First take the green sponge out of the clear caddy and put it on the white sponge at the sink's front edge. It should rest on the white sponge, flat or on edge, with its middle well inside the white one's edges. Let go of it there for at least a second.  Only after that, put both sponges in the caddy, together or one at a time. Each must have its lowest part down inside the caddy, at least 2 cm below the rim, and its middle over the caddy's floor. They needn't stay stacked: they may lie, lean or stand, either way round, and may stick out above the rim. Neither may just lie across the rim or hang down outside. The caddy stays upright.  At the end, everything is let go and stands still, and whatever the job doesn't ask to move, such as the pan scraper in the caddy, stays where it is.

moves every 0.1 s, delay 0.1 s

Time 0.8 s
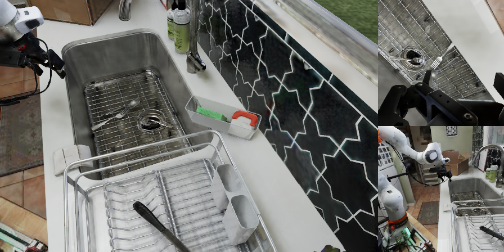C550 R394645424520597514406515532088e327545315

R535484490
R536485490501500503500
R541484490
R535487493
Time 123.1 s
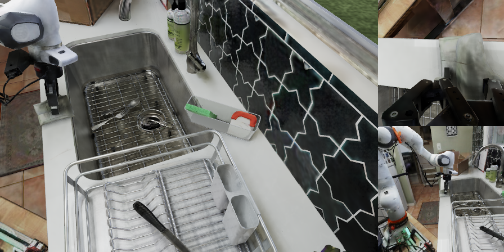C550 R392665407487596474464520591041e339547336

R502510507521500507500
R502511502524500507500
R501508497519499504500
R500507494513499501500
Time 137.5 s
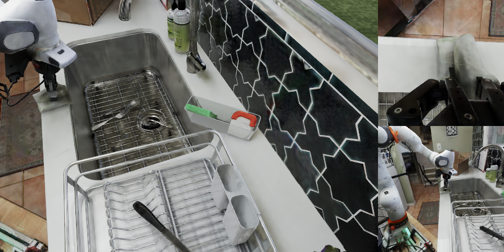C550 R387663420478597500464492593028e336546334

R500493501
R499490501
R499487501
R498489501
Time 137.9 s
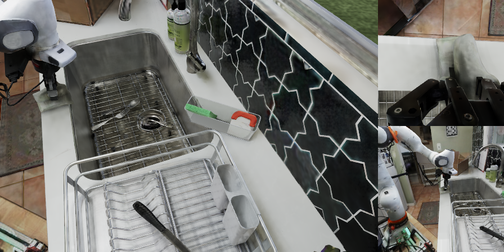C550 R387662421478598501464491593028e336546333

R498492500
R498495499
R498497499
R498497500
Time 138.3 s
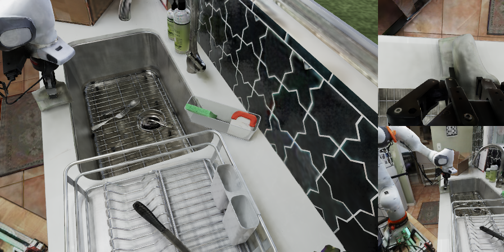C550 R387660421479598501464491593028e335546332

R499497501
R500498502
R501499503
R501500502
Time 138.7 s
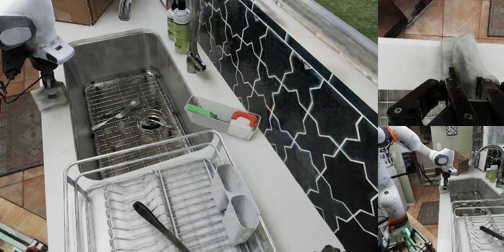C550 R386659420478597500463491593028e335546332

R501501502
R501502501
R501502501
R501502501
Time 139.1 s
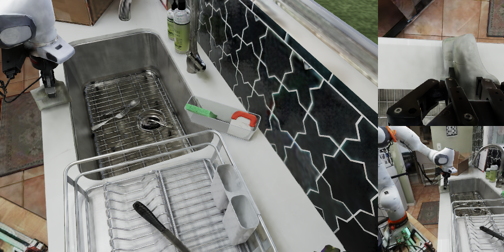C550 R386659421477597501463491593028e335546332

R501502501
R501502501
hold
hold
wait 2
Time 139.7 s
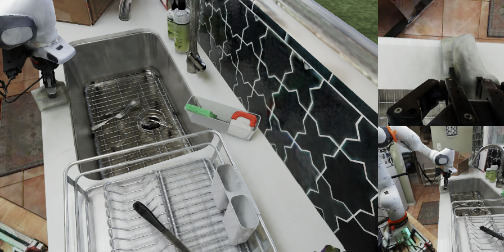C550 R387659421477597500464491593028e336546332

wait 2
R500496499
R500492499
R500488498
R500485497
R500483496
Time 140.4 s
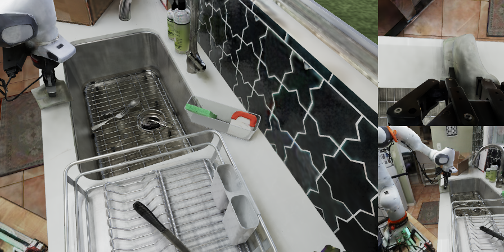C550 R387658421477597500464491593028e336546333

R499482495
R499486494
R498490494
R498493493
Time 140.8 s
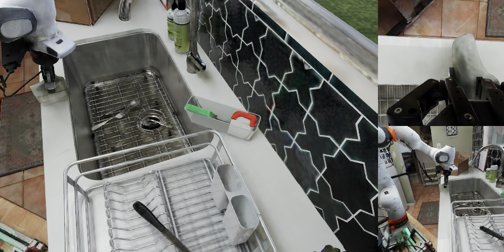C550 R387655422476597501464491593028e335546332

R498495493
R498495494
R498495494
R499496494
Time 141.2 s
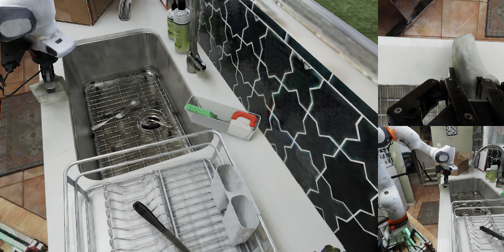C550 R387654421476597501464491593028e335546332

R499497495
R500500495
R500502495
R500503496
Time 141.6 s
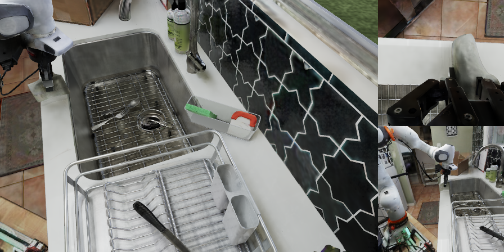C550 R387652421477597501464490593028e334545330

R501503497
R501502499
hold
R501500502
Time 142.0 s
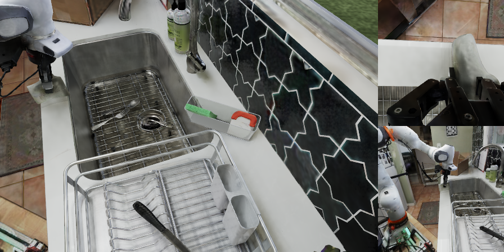C550 R386653420477597500464491593028e334545330

R501500502
R501500502
R501500502
R501500502
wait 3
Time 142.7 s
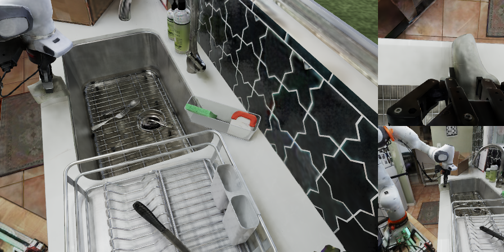C550 R387653420477597500464491593028e334545330

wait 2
R499506501501500500500
R499511501503500501500
R496513506504500501500
R493514511505500502500
R490514516506500504500
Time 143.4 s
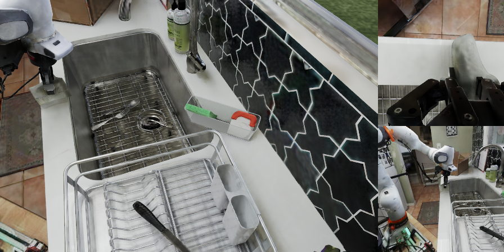C550 R387655420479598502464490593028e334545330

R489514519507499505500
R491512516506498504500
R493514515504498504500
R494514513503498503500
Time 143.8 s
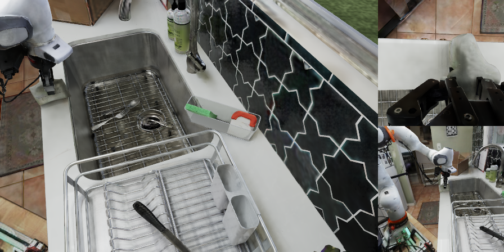C550 R385658423478597506465486593028e334545331

R494514513503498503500
R494514513502498503500
R494514512502499503500
R495514511502499503500
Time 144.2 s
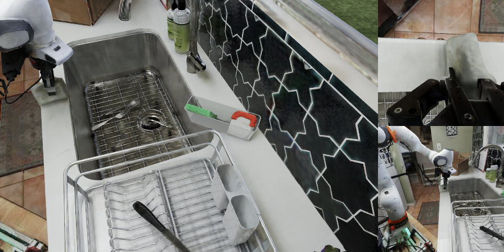C550 R385660425478597507465485592028e335546332

R495515511502499503500
R495513509501499503500
R496511507501499503500
R496509506501499503500
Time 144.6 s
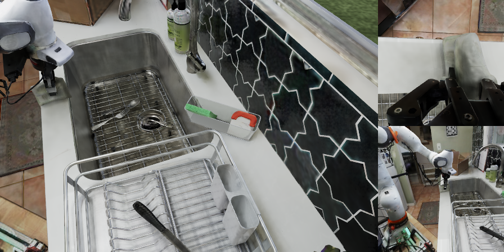C550 R384662427478597508465485592028e336546333

R497507506501499503500
R497506506501499503500
R497506506502499503500
R498505505502499503500
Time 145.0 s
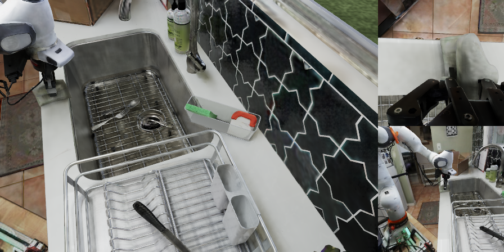C550 R384663427477597508465485592028e336546334

R499504504
R500502502
hold
R501499501
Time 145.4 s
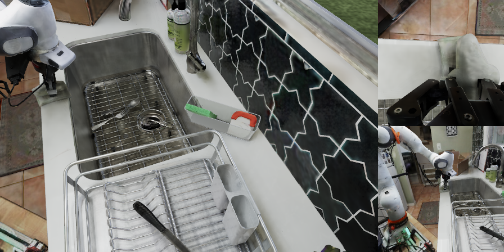C550 R383665428475596509465483592028e337546335

R501498501
R501498501
R501498501
hold
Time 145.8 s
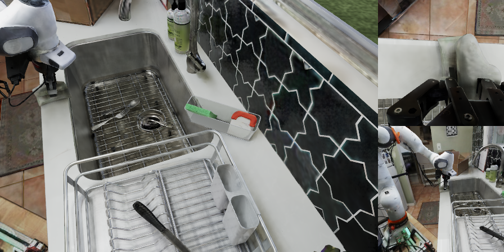C550 R383664428475596509465482592028e337546335

hold
hold
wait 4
R499499500499500500494
R499497501499500500494
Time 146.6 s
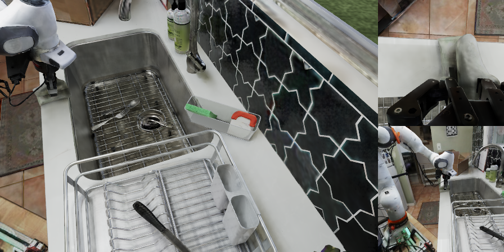C550 R383664428475596509465482592027e337546335

R498497502499500500491
R498497502499500500495
R499503501
R499507500
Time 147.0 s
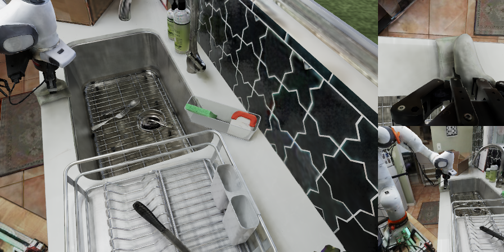C550 R383663429475596509464482592017e337546335

R499508500
R500509500
R500510501
R501510501
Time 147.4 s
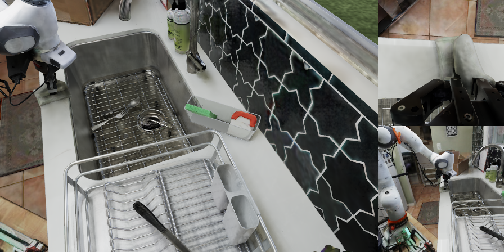C550 R383665429474596508464482592017e338546336

R501512501
R501514501
R501514500
R501514500
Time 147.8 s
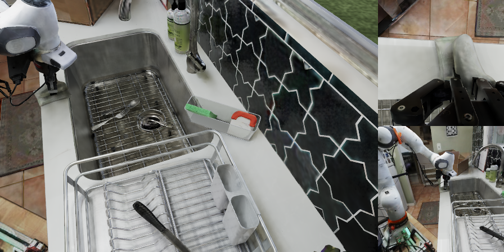C550 R383666429474596508464483592017e338547337

R501514500
R501514500
R501514500
R501514500
R501514500
R501514500
R501514500
R501514500
R501514500
R501517500
R501521500
R501524500
R501527500
R501528500
R501528500502501494500
R501529499504502488500
R500529498505503483500
R499530496506504480500
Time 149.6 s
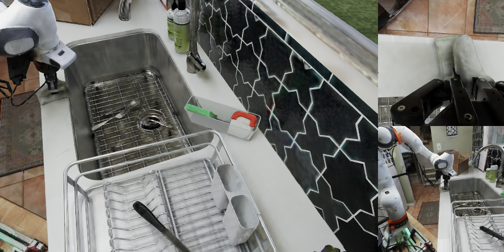C550 R383666431478597511464481591017e337546336

R497529493505505478500
R496528491505505478500
R495527489505505479500
R494527488506504480500
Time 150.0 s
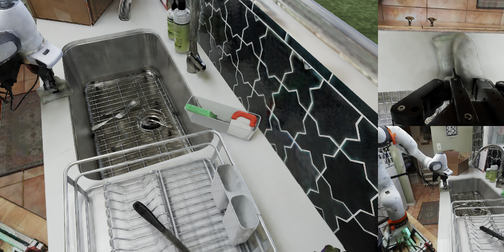C550 R384666432498598519464482592017e332545331

R494526487506504480500
R493526486505504481500
R492527485503504488500
R492527484501503494500
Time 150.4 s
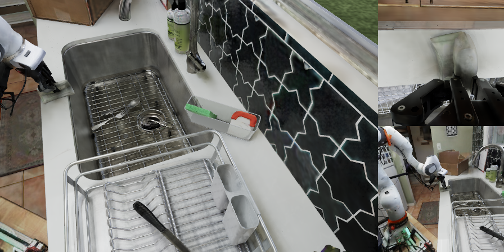C550 R385665433520594527463482591017e327545328

R491527484
R491527484
R491527484497501501500
R491528483497500502500
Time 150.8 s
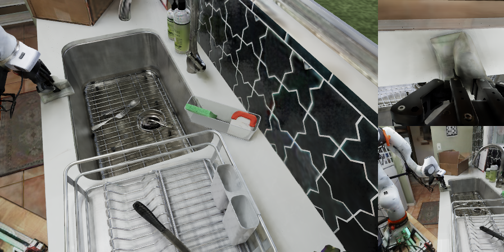C550 R385665433524593529464481591017e326545327

R491528483496500502500
R491528483496500502500
R491528483496500502500
R490528483496500502500
R488527481500500503500
R486527479504500505500
R483526477508500507500
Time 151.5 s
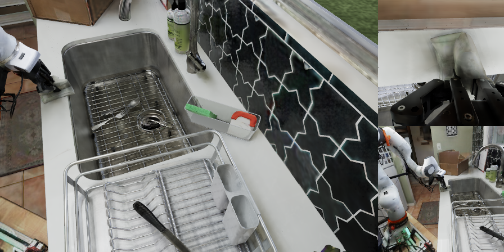C550 R385665433524592531464479591017e326545327

R481526475510499508500
R480526475507499506500
R480525476508499506506
R480525477509499507506
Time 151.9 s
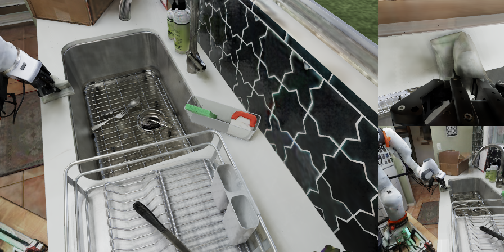C550 R385665433520588543467464587017e330545324

R480524478512498509511
R481524478513498509507e569511470
R481524479508498508510e558510476
R481525479505498507506e544509482
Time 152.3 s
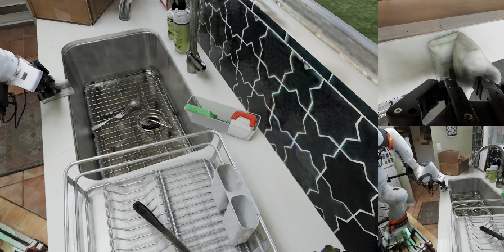C550 R385664433517582555468451581028e339546319

R480525481501497506510
R479526481497497504506
R479527481495497503505
R478529481493498503500
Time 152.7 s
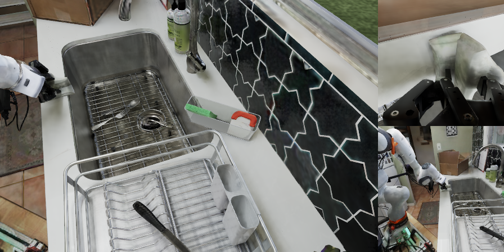C550 R385663434514577562470444577038e349548314

R478529481493498503500
R478529481493498503500
R478529481493498503500
R478529481493498503500
R478529481493498503500
R478529481493498503500
R478529481493498503500
R478529481493498503500
R479530480489498501500
R479530480484498499500
R480529480480498498493
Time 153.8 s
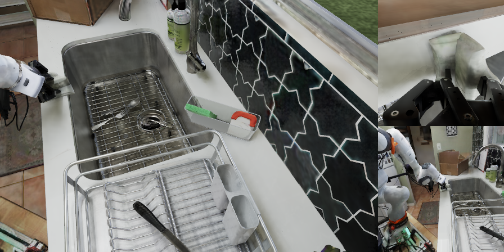C550 R385663433514578561469445577039e347547315

R485527482477499497493e438492529
R491524485476501498492e444495528
R496519488475501498500e455498526
R499516490476501499500e467499522
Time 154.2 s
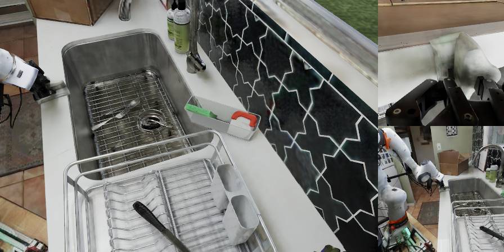C550 R381664432516585549464458584030e333545319

R501512492478502499500
R502508495481502500500
R504504498484501500500
R504500498489501500500
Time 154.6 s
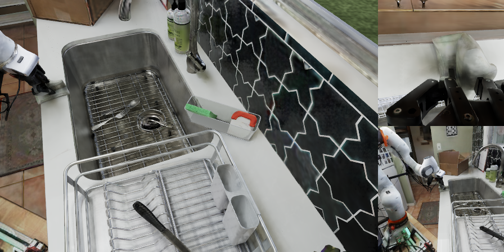C550 R381665432516594531464476590029e326545324

R504497499493501500500
R503497498496501499500
R503498498498501498500
R502500497
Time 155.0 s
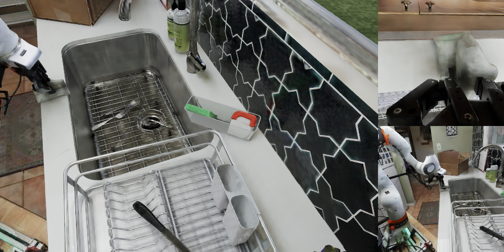C550 R381664432515596526464481591029e326545325

R502500497
R502500497
R502500497
R502500497
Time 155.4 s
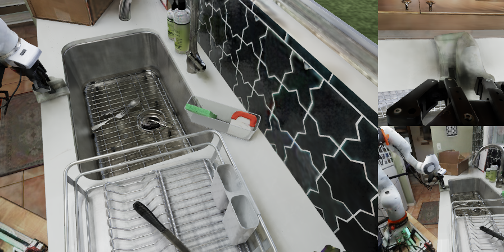C550 R381664432516596525464482591029e326545325

R501500497
R501500498
hold
hold
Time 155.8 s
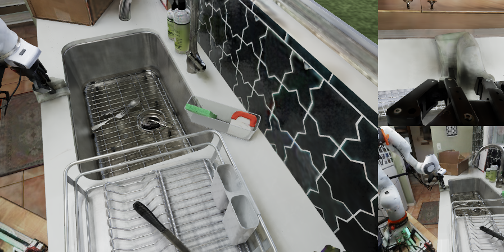C550 R382664432517596524464483592029e325545326

hold
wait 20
R499496500497500500500
R499492500495500499500
R500488501493500498500
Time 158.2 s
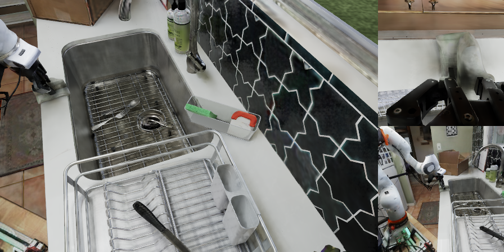C550 R382664431517596523464484592029e325545325

R502484503493501497500
R504487505495501497500
R505490506497501498500
R505494505
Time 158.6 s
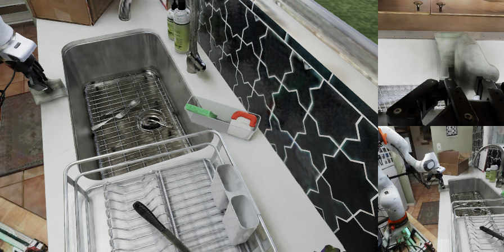C550 R381661430519597517463491593029e323545324

R505497505
R505497505
R504497506
R503498506
